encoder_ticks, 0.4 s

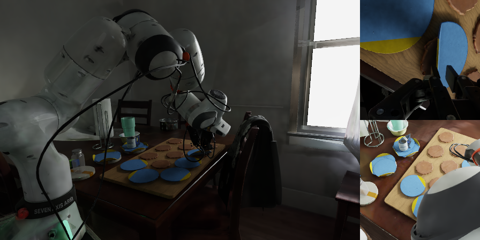R joints -51 48 50 -113 -6 158 20, 677 35 64, 27 47 -84, 42 73 54, 18. Camera -123 -622 437, 69 69 -21, 70 -71 -4
1469,2592,2615,764,1983,3851,2281,18

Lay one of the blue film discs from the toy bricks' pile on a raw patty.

1421,2512,2658,690,1998,3842,2303,34
